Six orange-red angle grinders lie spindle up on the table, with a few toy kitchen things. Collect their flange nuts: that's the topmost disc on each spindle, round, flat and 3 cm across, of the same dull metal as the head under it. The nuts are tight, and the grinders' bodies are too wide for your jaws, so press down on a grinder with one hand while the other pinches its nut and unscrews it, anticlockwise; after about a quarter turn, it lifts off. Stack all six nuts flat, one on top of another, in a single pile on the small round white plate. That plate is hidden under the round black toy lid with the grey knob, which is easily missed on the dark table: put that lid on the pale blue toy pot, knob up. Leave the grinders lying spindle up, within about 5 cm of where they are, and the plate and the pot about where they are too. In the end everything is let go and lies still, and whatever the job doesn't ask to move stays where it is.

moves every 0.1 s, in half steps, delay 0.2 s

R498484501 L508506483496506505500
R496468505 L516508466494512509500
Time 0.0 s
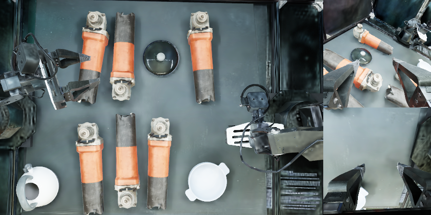C587 R565693239502600508600497506061 L463657279591525533540467415061

R465464530498500501493 L534516431490522518463
R434466557498500504493 L550518408486530526463
R407478588 L562524382484536534477
R394486601496502505500 L565528372485536540495
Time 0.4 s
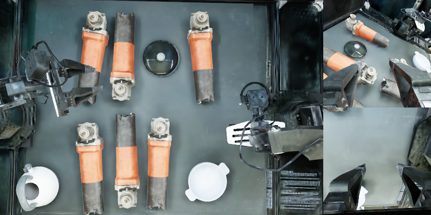C587 R564690242504600508600495508057 L466661271591535523535465413038

R386492607496502505500 L568528368491532541500
R383492611497504507500 L566528370499530543500
R383492611497502507500 L567528371508526542500
R383492611497502507500 L569524370510522538500
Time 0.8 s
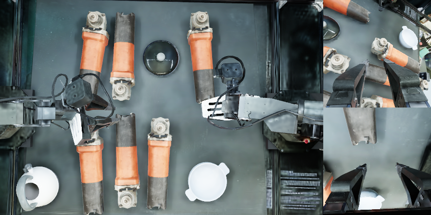C587 R547690258505600505600494507055 L476668248581559500526464410025

R383490614497502507500 L569524370513516535500
R384490612497500507500 L569522370515510531500
R384490615497500507500 L570522372521504525500
R386490614497502507500 L569522370522502519500
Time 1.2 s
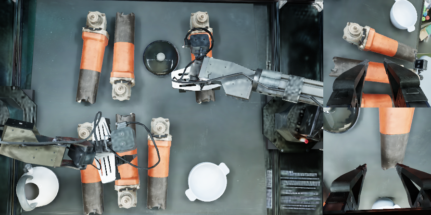C587 R528692276505600501600495507055 L487676225562579495523476406025

R400500600500502507500 L564518378522496512500
R418510586500500507500 L560518390520492506500
R445518552503500508500 L545514426518492503500
R471520528503500508500 L532512458513490501500
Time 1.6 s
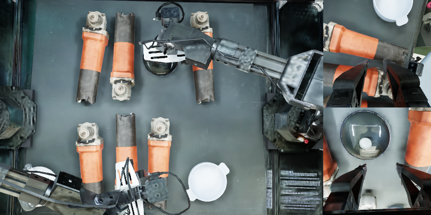C587 R510696293506600498600495507055 L497684202549587506525492404025

R484502515504500509500 L522494483506492498500
R487484513504500509500 L516482499502496496500
R492478510503500508500 L513472501498498494500
R494478509503498505500 L512470500497498492500
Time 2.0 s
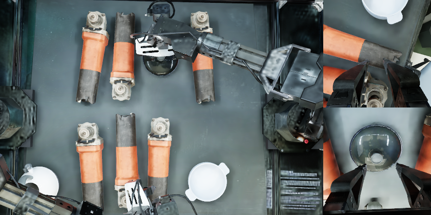C587 R506702297505600498600495506055 L501690194545588515529502404025

R494478509503500505500 L510472501497498492500
R495476510503500505500 L513470501497498492500
R494478509503500505500 L510472501498498494500
R494480509503500505500 L507478500
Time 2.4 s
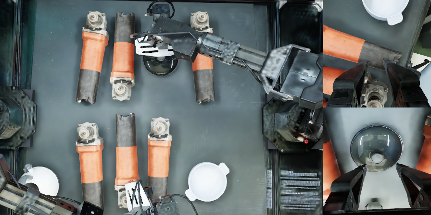C587 R506702297505600498600496507055 L501690194545588515529502404025

R494480506 L502484499
R495486503 L501488502
R497490502 L501492502
R498496501
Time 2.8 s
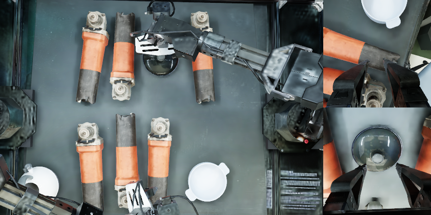C587 R505700298503600498600497507055 L502687194547587515530501405025

hold
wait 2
R498512501
R497520502501500502500
R497532502
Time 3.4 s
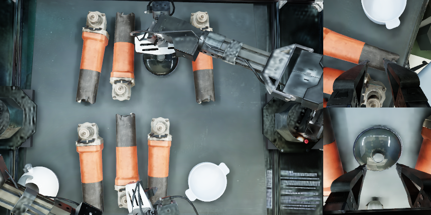C587 R505699298502600499600498507055 L502687194547587515530500405025

R500540500500498500500
R507544496
R508544495
R510538494497500495500
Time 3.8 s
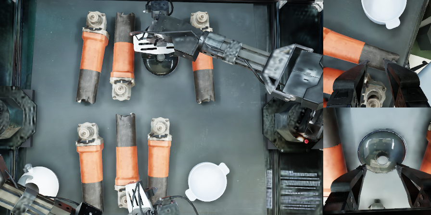C587 R503700299498600501600502507055 L502687194547587515530501405025

R510532494497500495500
R512530492496500493500
R512526492496500493500
R513526494496500493500
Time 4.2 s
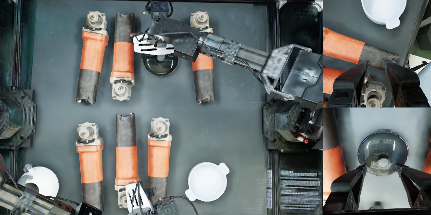C587 R502702300498600501600502507055 L502687194547587515530500405025

R511526495497500495500
R510522494
R505512497
R503506498
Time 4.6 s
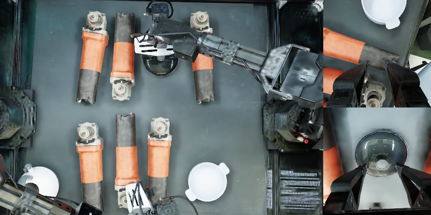C587 R503704299499600500600501507055 L502687194547587515530500405025

hold
hold
hold
hold
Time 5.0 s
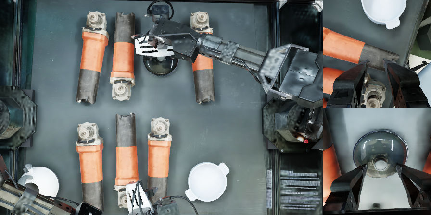C587 R504706299500600500600500507055 L502687194547587515530500405025

hold
R498498501500500500460 L499492498500506500500
R500500500500500500460 L499482498500510500500
R500480500500500500460 L500468500500522500500
R500462500500498500475 L502458499497530499500
R498418494501490502475 L500462504497526499500
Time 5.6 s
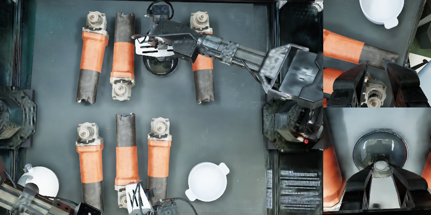C587 R504706299500600500600500507026 L502685194548587513525501403025

R495380489502484503475 L501474509498518501500
R505364459503476505490 L498490508499510503500
R516366428502472506490 L497502507
R526398388503466508490 L500504507
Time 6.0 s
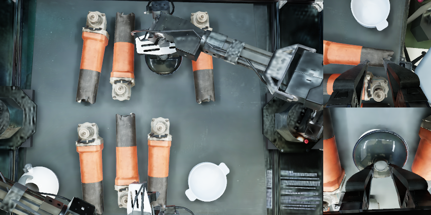C587 R506698298503600498599497512026 L502678193550587505510500401025

R538438364502462503490 L499502506
R545468352501460502490 L498502508
R548484353501460502490 L499502510
R549492354501460502490 L499502506
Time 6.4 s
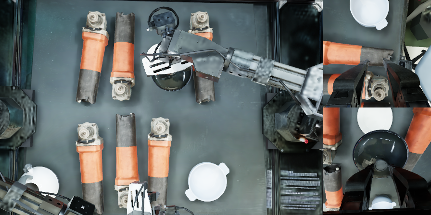C587 R512680280502600499595499532026 L502678193549587504508500400025

R550494356501460502490 L499504503
R552496355501460502490 L498504501
R550496356499460503490
R551496358501460502490
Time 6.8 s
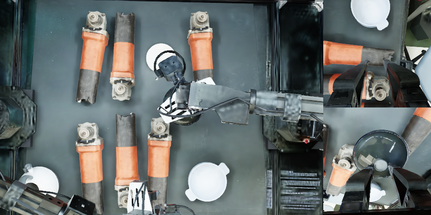C587 R521679255501600500584499553026 L502678193549587504508500400025

R553498357500462500490
R553500357500462500490
R553502357501462502490
R552516359500466500490
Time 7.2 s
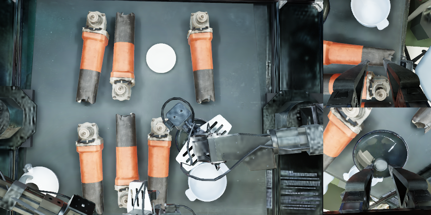C587 R530678230501600500569500572026 L502678194549587504508500400025

R553528361500466500490
R539554394500472500490
R530576424502478499490
R514572462502486499490
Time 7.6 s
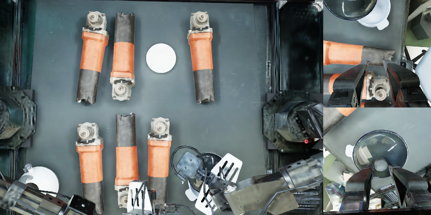C587 R539681206500600499553501585026 L502678194549587504508500400025

R506562487502492499490
R506546494
R504536495
R504522495
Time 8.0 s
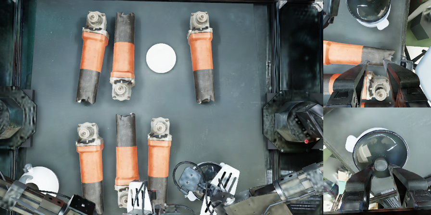C587 R542691200500600499546501589026 L502678194549587504508500400025

R504514495
R505510497
R505508497
R505508497
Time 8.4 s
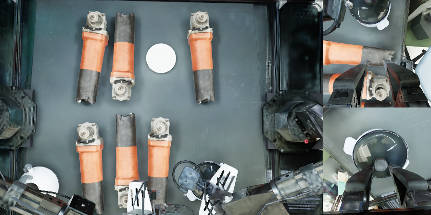C587 R542694200500600499546501589026 L502678194549587504508500400025

R505508497
R504504495
R502504496
hold
hold
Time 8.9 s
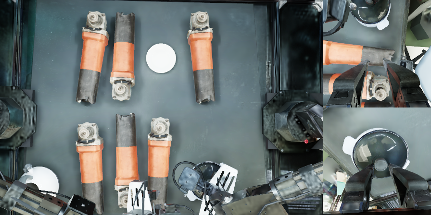C587 R542695200500600500546500589026 L502678194549587504508500400025

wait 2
R499498498
R496496498
R493498497
R492498495
R491496494
R492496495
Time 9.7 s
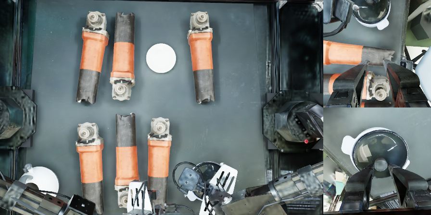C587 R543695200501600501545499589026 L502678194549587504508500400025

R492496495
R491496494
R492496495
R492494495
R496496498
R497496499
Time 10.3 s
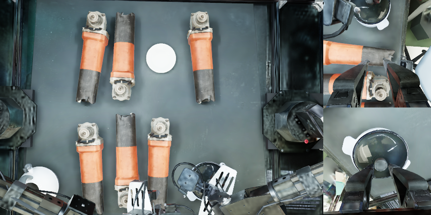C587 R542695199501600501545499589026 L502678194549587504508500400025

hold
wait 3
R500500500500502500517
R500500500500502500517
R498500501500500500514
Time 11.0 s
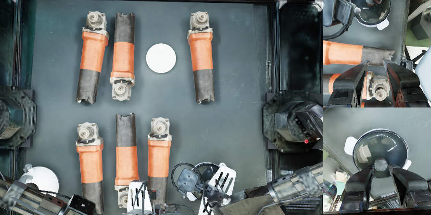C587 R541695199500600500545500589026 L502678194549587504508500400025

hold
hold
hold
hold
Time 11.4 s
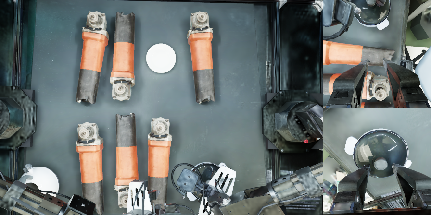C587 R541695199500600500545500589041 L502678194549587504508500400025

R501482502
R499464503500502500500
R476448530500512500513
R454440554499518503513
R423448590499530503508 L501498502500498500500
R409456611499536503500 L499496503500496500500
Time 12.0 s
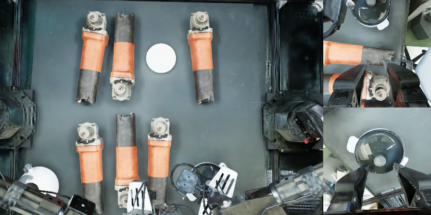C587 R541691199501600501546499589046 L502678194549587504508500400025

R402466620500540500500 L501524502501486497500
R402474620500540500500 L504552502501476497500
R403482619500538500500 L501576502503474501500
R402486618500536500500 L496586498504476502500
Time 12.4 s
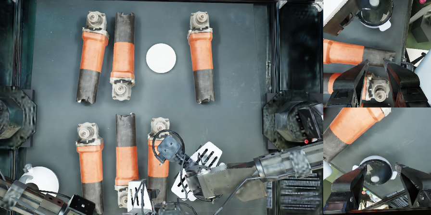C587 R524682219500600500566500575054 L503679195550586507515499401025

R416504602500530500500 L495570496504484502500
R431522585500524500500 L494556494504492502500
R460534549500514500500 L494540494
R481538519500506500500 L494532494
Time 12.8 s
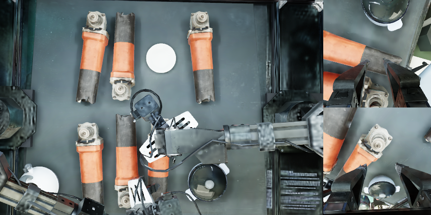C587 R507681238501600500580499560054 L504690196548586514530499404025

R492532503 L493522493
R501526502 L493516493
R506518501 L491512494
R508512502 L492512495
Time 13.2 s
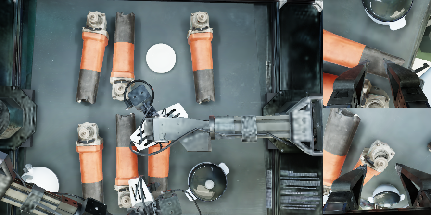C587 R503687242500600500583500556054 L504694196548586515531500405025

R508508502 L492512495
R508508502 L494510494
R508508502 L495510496
R507506503 L496508498
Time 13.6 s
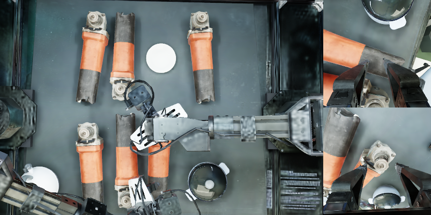C587 R503688242500600500583500556054 L504694196548586516530500405025

R506506501 L499504498
R503502501
hold
hold
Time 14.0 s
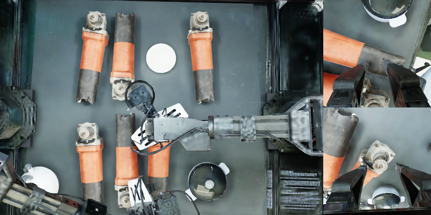C587 R503689242501600500583499556054 L503695195548587516530501405025

hold
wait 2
R499500498500500500489 L498512501
R498500497500500500489 L496526500
R498500497500500500486 L494530502
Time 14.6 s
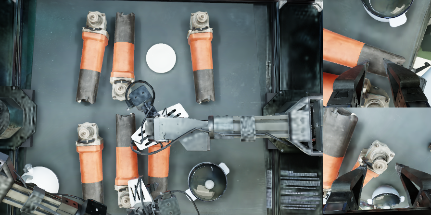C587 R504689242501600500583499556052 L503696195547587516530501405025

R499500498500500500491 L494524502
R499500498500500500460 L492524503
R499500498500500500463 L492524503
R499500498500500500471 L492524503
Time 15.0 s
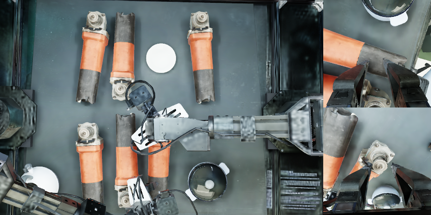C587 R504689242501600500583499556037 L503697195549586516530501405025

R499500498500500500471 L492524503
R499500498500500500471 L492524503
R499500498500476500490 L494524502
R498500501500454500490 L494524502
R497500499500418500490 L492524503
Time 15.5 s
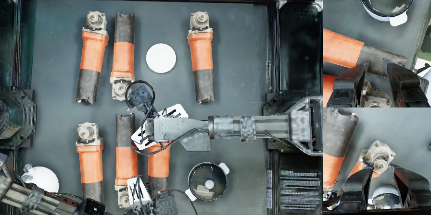C587 R503689242501600500582500558030 L503697195550585516529500404025

R499500498500392500490 L494524502
R497500499500380500490 L494524502
R499500498500378500490 L492524503
R498498497498376501490 L492524503
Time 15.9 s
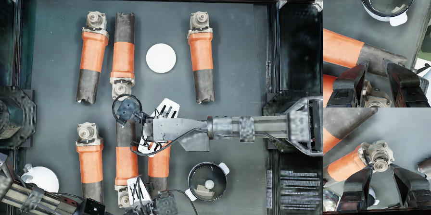C587 R504689242501600500548500588030 L503697195550585516529500404025

R498498497498378501490 L494524502
R498492497500378500490 L494524502
R498488497500378500490 L494524502
R498488497500400500490 L494524502
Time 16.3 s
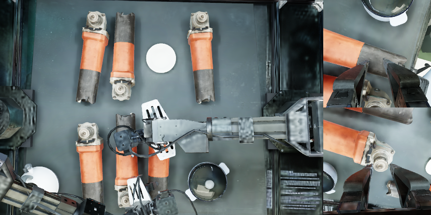C587 R504689242501600499460501592030 L503697195550585516529500404025

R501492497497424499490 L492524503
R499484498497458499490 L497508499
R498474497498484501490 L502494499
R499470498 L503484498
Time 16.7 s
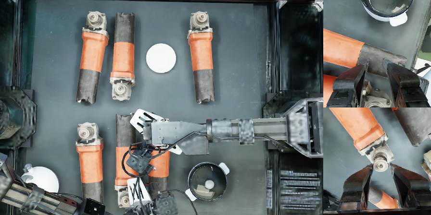C587 R504687242503600500415503553030 L503697195550585516529500404025

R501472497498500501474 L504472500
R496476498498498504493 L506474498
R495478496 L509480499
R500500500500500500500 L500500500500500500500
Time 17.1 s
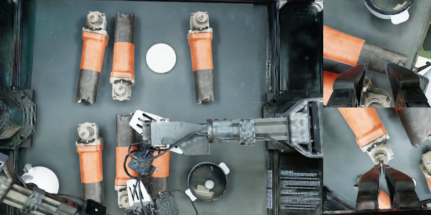C587 R504685242505600500414504550000 L502697195546587517530502405025

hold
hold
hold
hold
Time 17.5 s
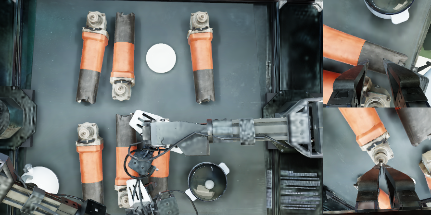C587 R504685242505600500414504550000 L502696195546587517530502405025

R500498496498524501540
R500498496498550501540
R499498498499582503539
R497498499500604504520
R497500499500616504507
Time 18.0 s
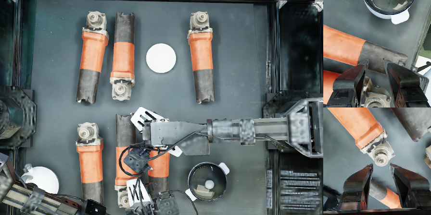C587 R505685242505600500427504568036 L502696195546587517530502405025

R500500500500618504500
R501502502499598503500
R500502504500578504500
R500506504500542504500
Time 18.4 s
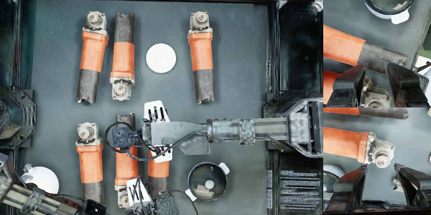C587 R504686241503600499490501600049 L502696195546587517530502405025

R500510504500516504500
R499508506
R499508506
R500502507
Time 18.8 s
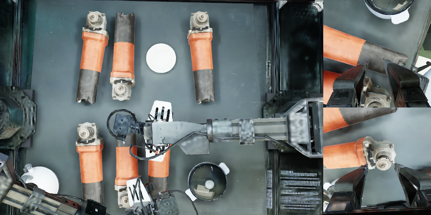C587 R504688240501600499516501599049 L502696195546587517530502405025

R503500508
R502498506
R500498507
R502498506
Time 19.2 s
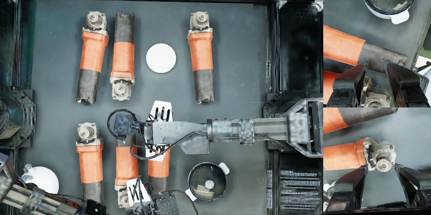C587 R504689240501600499516501599049 L502696195546587517530502405025

R502498506
R502498506
R500496504
R499496503
R499496503
R500498500
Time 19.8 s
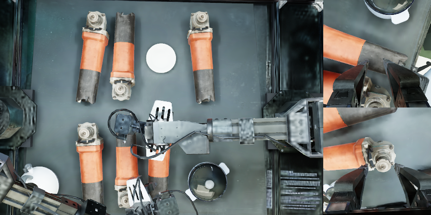C587 R504690241501600499516500599049 L502696195546587517530502405025

hold
hold
hold
hold
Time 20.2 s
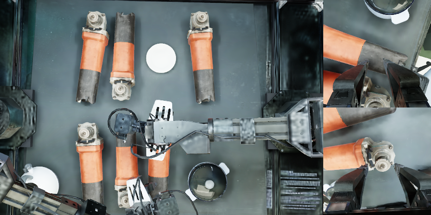C587 R504689241500600499516500599049 L502696195546587517530502405025

R499500503500500500494 L503506498498500497500
R502500506500500500494 L508518497497502495500
R502500506500500500489 L503520498
R500502504500500500491 L498524504
R501502502500500500460 L495524503
R501502502501498497463 L493522504
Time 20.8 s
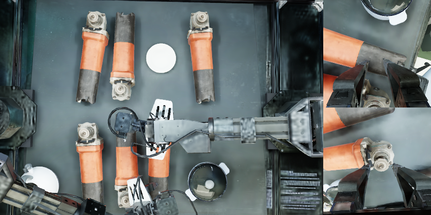C587 R504689241500600499517500599039 L502697195549586515529500404025

R500500500499498498471 L496522505
R500500500500500500471 L496522505
R498500501500500500471 L494522506502496506500
R498500501500476500490 L496522505502496506500
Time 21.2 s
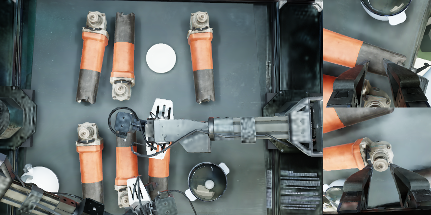C587 R504689242500600500517500599030 L503697195550585514528499404025

R500500500500454500490 L496522505502498506500
R499500498500418500490 L495522503
R498500501500392500490 L497520502
R497504499500380500490 L495522503
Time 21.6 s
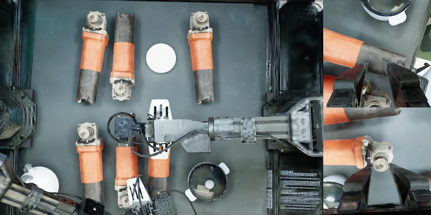C587 R504689242500600499495501600030 L503697195550585515529500404025

R500510500501378497490 L496522505
R501510497501402497490 L495522503
R501510497501424497490 L495522503
R499504498501458497490 L495522503
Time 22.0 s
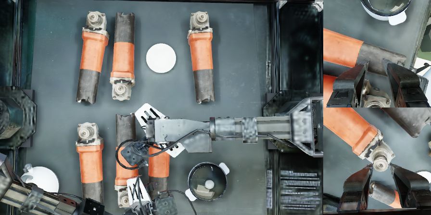C587 R504688242500600498428502570030 L502697195550585515529500404025

R499500498499484498490 L495522503
R501488497 L498506501
R500476496 L504490500
R500474496 L504480500
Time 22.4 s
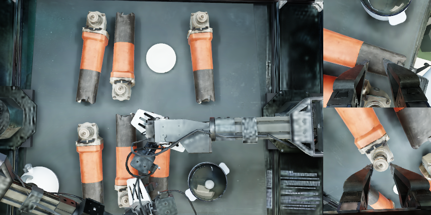C587 R504687242501600498413502550030 L502697195550585515529500404025

R499472498 L509468499
R495478496 L508476497
R493484497 L509480499
R495490496 L509484499
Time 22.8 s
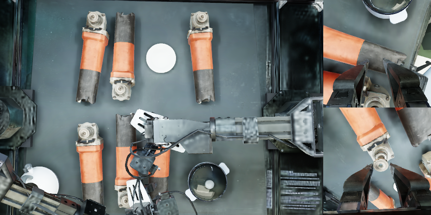C587 R505684242503600498413504549030 L502696195546587516529502404025

R495492496 L509482499
R495492496 L510482501
R495492496 L509482499
R495494496 L509486499
